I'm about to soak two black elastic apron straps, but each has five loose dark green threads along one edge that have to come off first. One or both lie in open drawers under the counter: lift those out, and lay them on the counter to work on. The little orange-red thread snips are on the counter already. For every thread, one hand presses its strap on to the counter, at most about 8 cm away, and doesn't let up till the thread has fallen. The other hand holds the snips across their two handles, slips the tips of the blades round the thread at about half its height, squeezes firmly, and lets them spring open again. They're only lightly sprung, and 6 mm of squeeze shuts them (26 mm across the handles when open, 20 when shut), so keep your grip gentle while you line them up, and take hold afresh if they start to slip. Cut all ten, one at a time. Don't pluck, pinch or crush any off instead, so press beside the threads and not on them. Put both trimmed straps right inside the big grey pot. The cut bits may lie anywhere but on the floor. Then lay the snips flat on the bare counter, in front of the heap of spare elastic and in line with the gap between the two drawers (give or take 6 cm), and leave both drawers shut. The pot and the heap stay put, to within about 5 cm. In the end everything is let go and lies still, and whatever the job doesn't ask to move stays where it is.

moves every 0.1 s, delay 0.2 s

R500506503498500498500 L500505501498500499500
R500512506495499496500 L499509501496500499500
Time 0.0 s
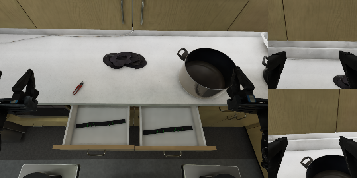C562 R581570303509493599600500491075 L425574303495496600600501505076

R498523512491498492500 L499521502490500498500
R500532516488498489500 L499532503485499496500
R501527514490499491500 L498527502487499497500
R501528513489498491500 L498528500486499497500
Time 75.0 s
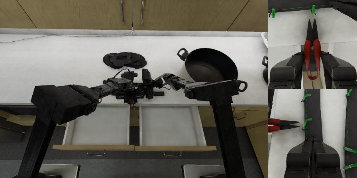C562 R507687342426567498498501600000 L503686324513599499599487501023

R502508498
R502509495
R503509495
R504509494
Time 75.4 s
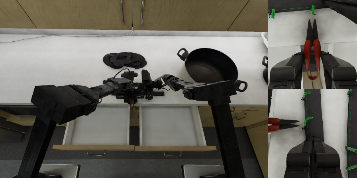C562 R507688342426567498498501600000 L503686324513599499599487501023

R504508495
R504508494
R504508494
R504508495
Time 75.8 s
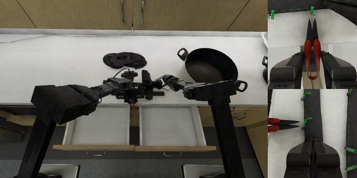C562 R507688342425566499498500600000 L503686325514599499599486501023

R504508495
R504507495
R504507495 L500502499
R503506496
R503506496
R503506496
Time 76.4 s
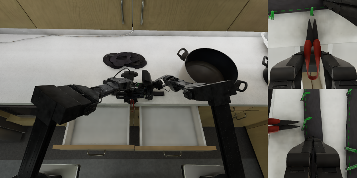C562 R507688342425566499499500600000 L503686325514599500599486501023

R503506496
R503506496
R503506496
R503506496
R503506496
R503506496
R503506496
R503506496 L499500502
R503506496 L499501504501500501500
R503506496 L499502505
R503506496 L499502506501500502500
R503506496 L499501504
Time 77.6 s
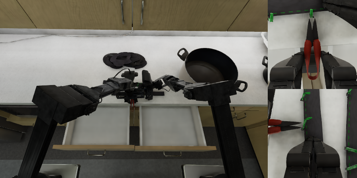C562 R507688342425566499499500600000 L503687325513599500599487500023

R503506496 L499500502
R503506496
R503506496
R503506496
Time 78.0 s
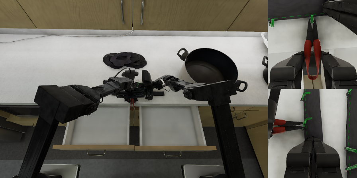C562 R507688342425566499499500600000 L503687327512599501599488500023

R503506496
R503506496
R503506496
R503506496
R503506496
R503506496
R503506496
R503506496
R503506496
R503506496
R503506496 L501500500500500499483
R503506496 L500500500500500500483
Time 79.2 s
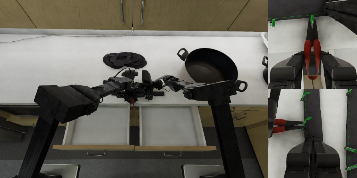C562 R507688342425566499499500600000 L503687327512599501599488500023

R503506496 L500500500500500500485
R503506496 L500501500500500500486
R503506496 L500500500500500500504
R503506496
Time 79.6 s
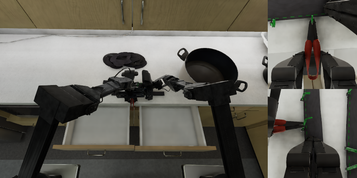C562 R507688342425566499499500600000 L503687327512599501599488500021

R503506496 L500500500500500500491
R503506496 L500500500500500500489
R503506496 L499500494499500499504
R503506496 L499499489499500497505
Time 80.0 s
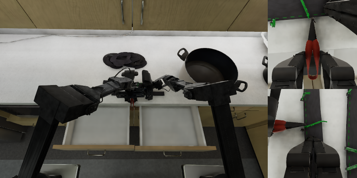C562 R507688342425566499499500600000 L503687327512599501599488500020

R503506496 L489499489
R503506496 L483495495
R503506496 L481491501
R503506496 L481491502
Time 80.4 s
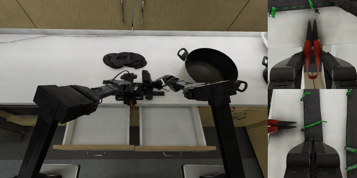C562 R507688342425566499499500600000 L501689323513599498599487500024

R503506496 L485491502
R503506496 L490492501
R503506496 L492492501
R503506496 L491492501
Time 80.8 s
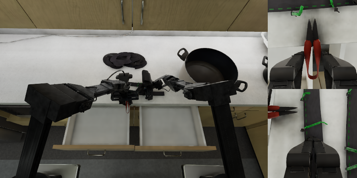C562 R507688342425566499499500600000 L495689323514599499599486501024

R503506496 L490492501
R503506496 L490493501
R503506496 L491493502
R503506496 L494492502
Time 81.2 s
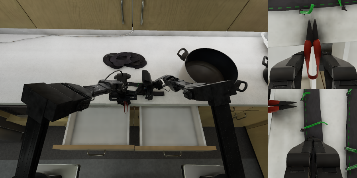C562 R507688342425566499499500600000 L493689323514599499599486501024

R503506496 L497492501
R503506496 L499492501
R503506496 L499493501
R503506496 L499493501
